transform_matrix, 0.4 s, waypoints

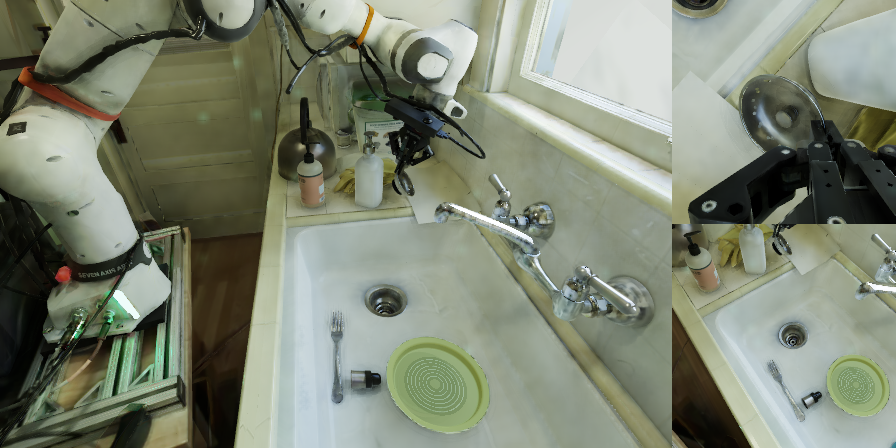R 663 114 94, -28 14 -95, -48 84 26, 6. Camera 245 -604 509, 25 77 -58, 94 -34 -5
matrix: -0.830 -0.482 -0.279 0.663 -0.532 0.836 0.136 0.114 0.168 0.262 -0.950 0.094; gripper: 0.006

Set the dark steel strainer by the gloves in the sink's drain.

matrix: -0.699 -0.691 -0.183 0.666 -0.712 0.696 0.090 0.053 0.065 0.193 -0.979 0.129; gripper: 0.000
